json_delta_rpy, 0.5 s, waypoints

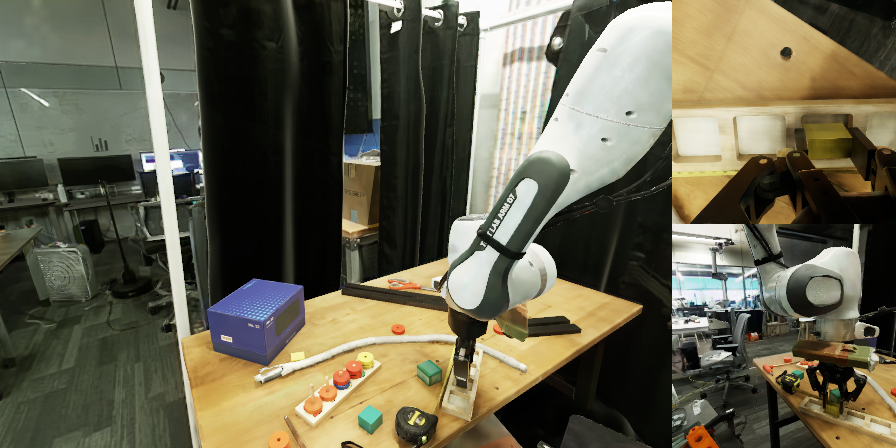R 381 -104 28, 0 0 -100, -29 96 0, 32. Camera 137 472 527, 70 -66 -27, -70 -72 -5

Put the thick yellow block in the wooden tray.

{"arm": {"position": {"x": -1.1, "y": 0.7, "z": 3.1}, "grip": 0.53}}
